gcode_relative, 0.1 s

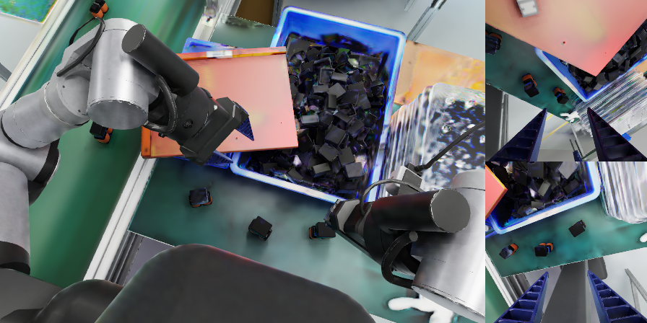R 257 -157 261, 16 14 -98, -29 -94 -18, 57. L 353 64 255, 16 -45 -88, 81 -45 38, 57. Camera 143 -10 835, 30 10 -95, 30 -95 0

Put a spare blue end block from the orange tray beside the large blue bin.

T1 G91 G1 X0.0 Y0.0 Z0.0 A0.0 B0.0 C0.0 S57.8
T2 G91 G1 X13.2 Y12.6 Z-10.1 A6.0 B-2.8 C-4.5 S57.1
